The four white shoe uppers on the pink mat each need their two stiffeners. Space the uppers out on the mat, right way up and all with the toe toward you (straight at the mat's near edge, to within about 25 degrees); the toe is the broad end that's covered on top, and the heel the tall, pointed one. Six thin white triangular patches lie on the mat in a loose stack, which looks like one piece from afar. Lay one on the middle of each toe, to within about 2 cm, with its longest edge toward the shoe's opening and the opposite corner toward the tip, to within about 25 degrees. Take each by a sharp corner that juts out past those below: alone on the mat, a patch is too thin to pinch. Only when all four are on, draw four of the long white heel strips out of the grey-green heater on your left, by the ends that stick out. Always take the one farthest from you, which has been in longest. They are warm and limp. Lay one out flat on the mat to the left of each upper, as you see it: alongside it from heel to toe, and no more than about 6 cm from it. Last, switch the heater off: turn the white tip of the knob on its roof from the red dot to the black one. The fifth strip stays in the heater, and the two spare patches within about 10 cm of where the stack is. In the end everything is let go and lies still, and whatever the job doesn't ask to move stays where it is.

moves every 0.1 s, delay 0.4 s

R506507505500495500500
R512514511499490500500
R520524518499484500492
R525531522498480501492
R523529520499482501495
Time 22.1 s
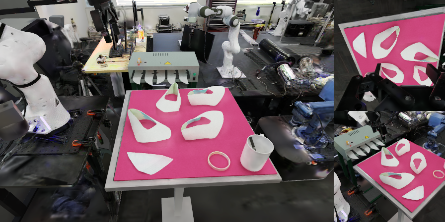C538 R458553422518598498511500599088e325491418

R524530520499481501496
R526530521499479500500
R523525518499481500500
R524527519499480500495
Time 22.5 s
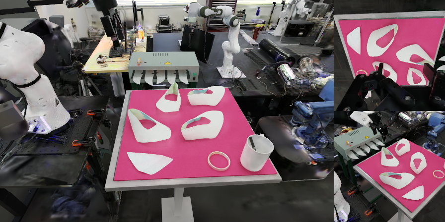C538 R463560427518598499495502600080e331489417

R526529520499479500495
R523525517500482500500
R525527519500481500495
R527527520499479500495
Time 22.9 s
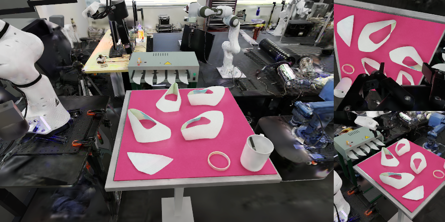C538 R469568433517599500477504597074e340485416

R525522519500481499500
R528524521500481499495
R530526522500479499495
R527522520500482500500
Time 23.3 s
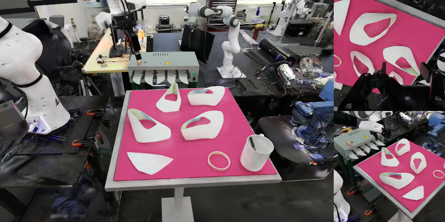C538 R475577439517599502459505591065e350482416

R529525521500481500500
R531526523500480500500
R528523521501482499500
R529525522501481499491
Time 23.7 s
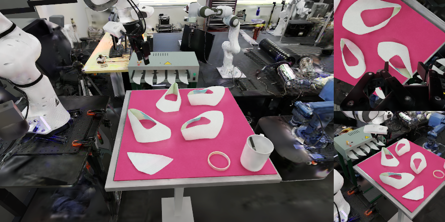C538 R481585444517599504442507581060e360481417

R531527523500480499491
R528523520500482499493
R530525522500481499495
R532527524501480499495
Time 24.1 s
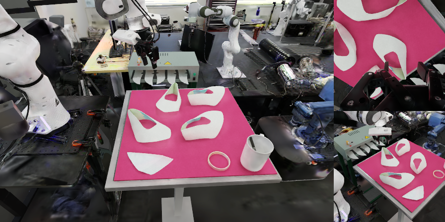C538 R488593450516599505428508569058e372481419

R529523521501482499500
R530526522500481498496
R532528523500480498495
R528524522500483498495
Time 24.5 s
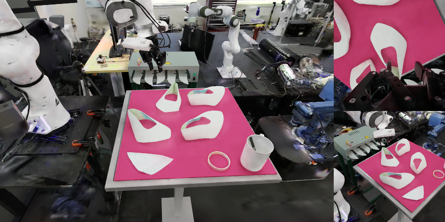C538 R494600456515599507416509554046e383482423

R530526524501482498495
R531528526501480498495
R528524523501482498500
R530525524501481497495
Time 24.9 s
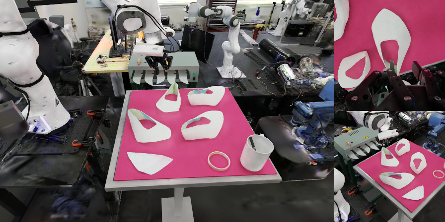C538 R501609461515599509408510537041e393485427

R530525522501482497495
R529523521501483497500
R523517515501488498500
R521514514501490498500
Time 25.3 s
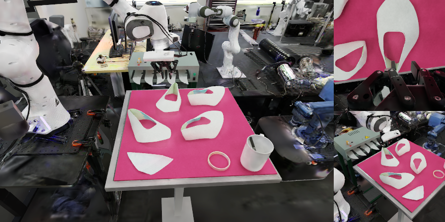C538 R507616467514598511403512520035e403490430

R519511512501490498500
R518509512502491498500
R516509510502492498500
R515508508502493498500
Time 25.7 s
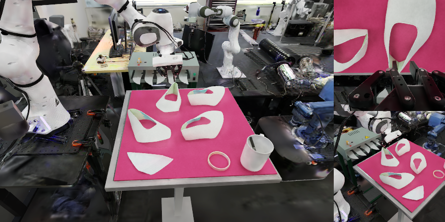C538 R512623472514598512401513506031e410494433

R514507508501494498500
R513506508501494498500
R512505508501494498500
R512505507501494498500
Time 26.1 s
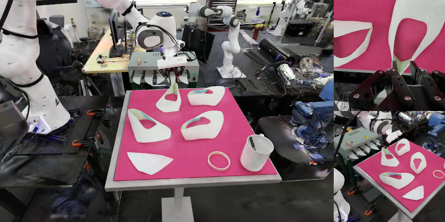C538 R515626474513598513401514498031e414497434

R510503505501496499500
R509501503501497499500
R507500502
R506499501
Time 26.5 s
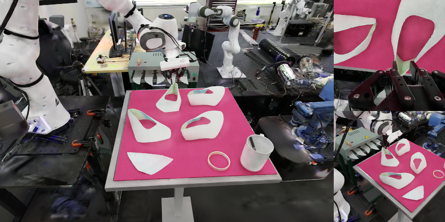C538 R517628476513598514401514493031e416499434

R505499501
R505498501
R504499501
R503499500
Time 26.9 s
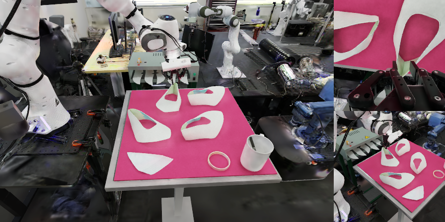C538 R518629476513598514401515491031e417500434

hold
hold
hold
hold
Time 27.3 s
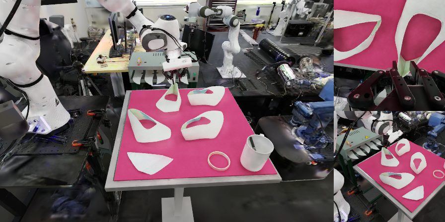C538 R519628477514598515402515490031e418500434

R501510503
R503519505
R506532508
R508541509
R508538508
R508530506
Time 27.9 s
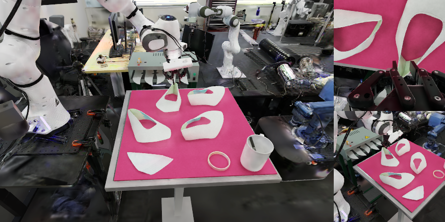C538 R519630477514598515402515490031e419502434

R507517504
R505506503
R504500502
R502498501
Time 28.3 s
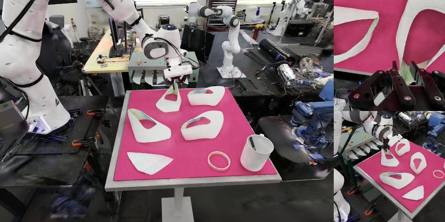C538 R520641479513598516402515490031e424506436

R501498501499501499469
R500499501499501499469
R499499500499501499472
R499500500499501499482
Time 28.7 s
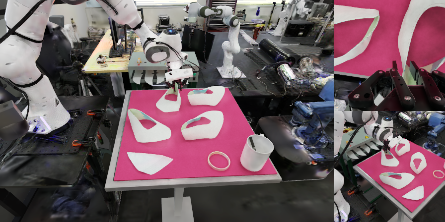C538 R521643479513598516402515490031e426509436

R499500498499501500491
R499500497499501500493
R499500497500501500493
R499500497500501500493
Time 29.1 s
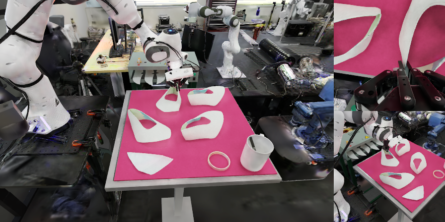C538 R522642480514598516402516490007e426509436

R499500498
R498500499
R498500499
R498500499
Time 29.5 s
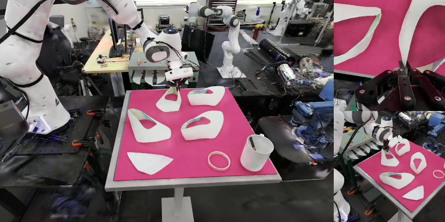C538 R522642480514598515402516491007e426509437

R498489499
R498479499
R498462499
R497447499
R493437498
R491433497
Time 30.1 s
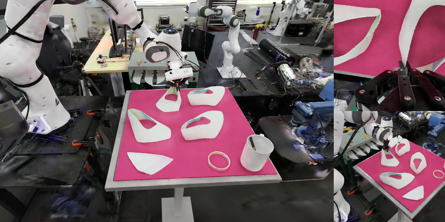C538 R522642480515598515402516491007e425508436

R489450497499499503493
R489470496499499503493
R489488496499499503493
R490498496499500503493
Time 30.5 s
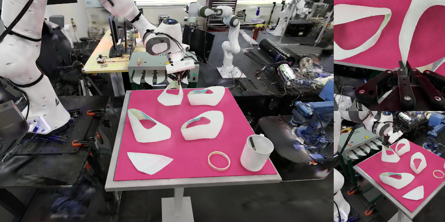C538 R524627481517597516402518492007e421503435

R492499496499500503493
R494497497
R496496498
R497495499
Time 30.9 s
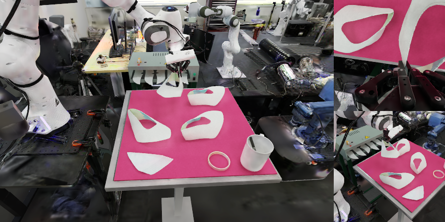C538 R523621480517597516402518491007e416499434

R498495500
R499497501
hold
hold
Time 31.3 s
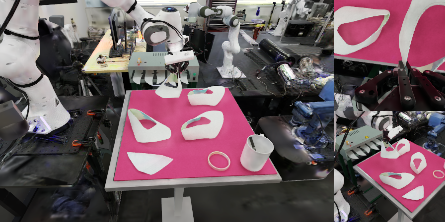C538 R521621479515598515402516491007e416499434

R500501502
hold
hold
hold
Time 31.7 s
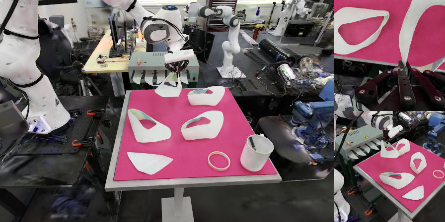C538 R521620479514598515402516491007e416498433

hold
hold
hold
hold
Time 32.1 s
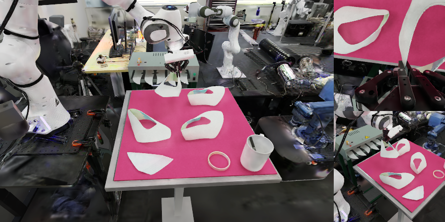C538 R521620480514598515402516491007e416498433

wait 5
R499502496500504501493
R497502493499509501493
R494502487499516502493
R492501483499521502493
R490499479498524501493
R488496478498526501493
R487494479498527500493
R486493480498527499493
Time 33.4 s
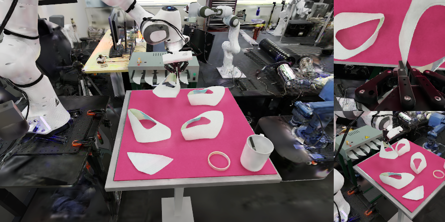C538 R520621477513598513401513504007e415498433

R486493480499527498493
R486493480499527497493
R487493479499527497493
R487493479499527497493
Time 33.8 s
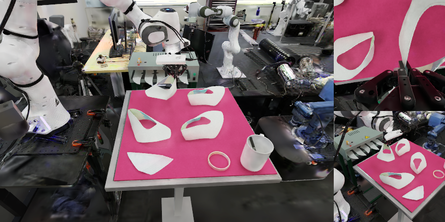C538 R517622471513599507405510530007e413497434

R487493479499527496493
R488493480500526496493
R487493481500526496493
R487493481500526495493
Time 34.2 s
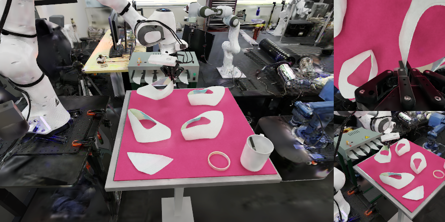C538 R513623465514599502417511555007e410494435

R488493481500527495493
R487494481501527495493
R489508484501523495493
R491521487501519495493
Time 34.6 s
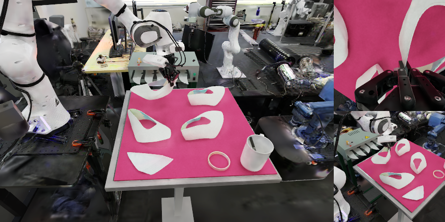C538 R510623460515599497433512573007e407493435

R493526490501514495493
R497529495500509496493
R502528498500504497493
R505524500500502497493
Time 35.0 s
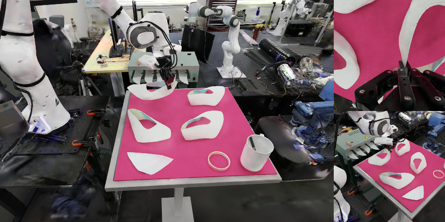C538 R506625453516598492457514589007e406492435

R507520501500501497493
R507516501500500497493
R507512502500500497493
R508510502501500497493
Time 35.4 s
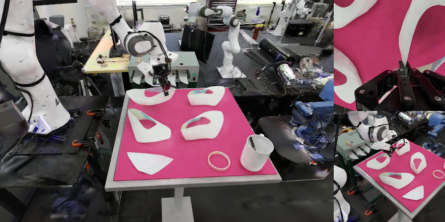C538 R504634452516598490463515592007e408494437

R508509502501500497493
R508508502
R508509502
R508506503
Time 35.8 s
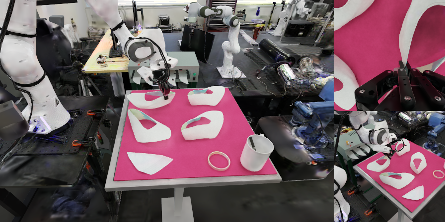C538 R504639452516598490464515592007e411496439

R508504503
R508501503
R509499503
R509499503
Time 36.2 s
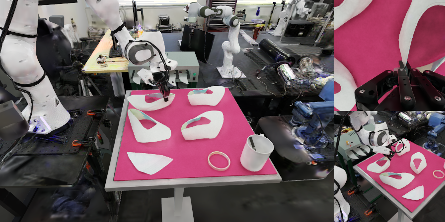C538 R504641451516598490463516592007e412497440

R509499503
R507499503
R505500502
R503500501
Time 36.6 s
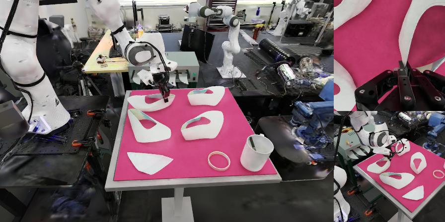C538 R504642452517598490463516592007e413498440

hold
hold
hold
hold
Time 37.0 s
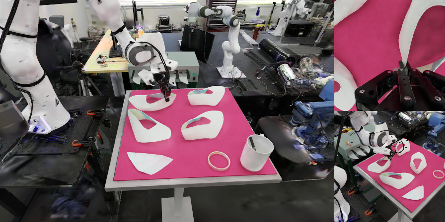C538 R505642452518598491464515592007e413498440

hold
hold
hold
hold
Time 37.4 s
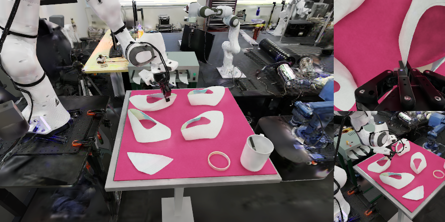C538 R506642453519598491465515592007e413498440

hold
hold
hold
hold
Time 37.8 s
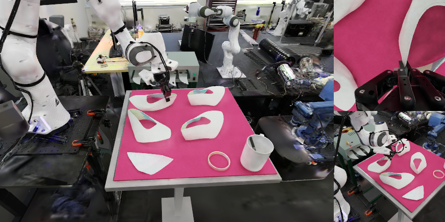C538 R506642452519598491464515592007e413498440

R499500500500500500515
R499500500500500500515
R499500500500500500515
R499500500500500500506
